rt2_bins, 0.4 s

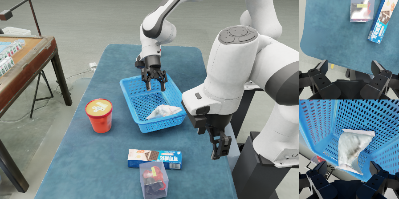R 494 47 134, -19 73 -65, -71 -56 -43, 85. L 333 457 263, 0 0 -100, 30 -95 0, 85. Camera 474 871 765, 5 -76 -64, -100 -7 1

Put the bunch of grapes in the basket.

0 150 42 133 84 104 161 0 128 128 128 128 128 128 0
